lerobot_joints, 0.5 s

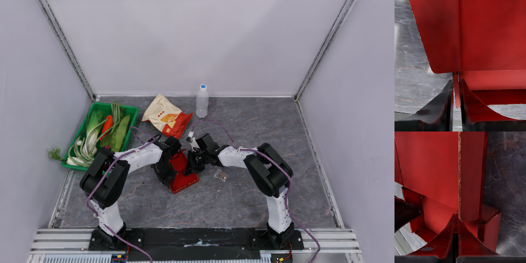R joints 39 116 65 -3 -30 28, 276 49 17, 8 72 -69, 38 -66 -65, 0. L joints -32 103 62 -50 0 -63, 221 119 20, -2 0 -100, 49 -87 -1, 6. Camera -160 16 981, 56 -2 -83, 0 -100 2
{"right_j1.pos": 39.2, "right_j2.pos": 116.1, "right_j3.pos": 65.4, "right_j4.pos": -3.2, "right_j5.pos": -29.6, "right_j6.pos": 28.3, "right_grip.pos": 0, "left_j1.pos": -32.1, "left_j2.pos": 103.1, "left_j3.pos": 62.1, "left_j4.pos": -49.5, "left_j5.pos": -0.1, "left_j6.pos": -62.7, "left_grip.pos": 7}

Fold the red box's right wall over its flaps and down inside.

{"right_j1.pos": 39.2, "right_j2.pos": 116.6, "right_j3.pos": 65.4, "right_j4.pos": -4.4, "right_j5.pos": -29.0, "right_j6.pos": 27.8, "right_grip.pos": 0, "left_j1.pos": -32.3, "left_j2.pos": 101.1, "left_j3.pos": 66.2, "left_j4.pos": -56.9, "left_j5.pos": -0.3, "left_j6.pos": -62.9, "left_grip.pos": 22}
